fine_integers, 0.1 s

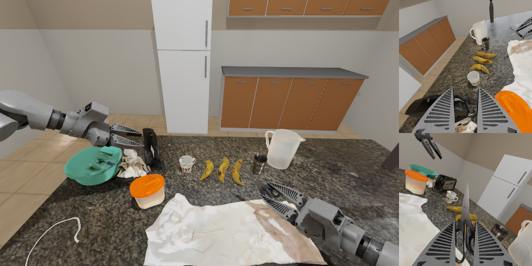R 247 -211 141, 79 55 -26, 61 -68 41, 42. L 402 269 242, 45 -67 -59, -89 -35 -28, 53. Base. Camera -115 23 612, 84 1 -54, 1 -100 0
24740,-21076,14068,-20874,-12117,-18494,4207,40194,26855,24237,20194,-16021,12429,5337,0,0,0

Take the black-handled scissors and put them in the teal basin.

27305,-16210,15189,-19544,-14471,-18874,0,38217,21517,25191,19037,-17624,12416,4728,0,0,1
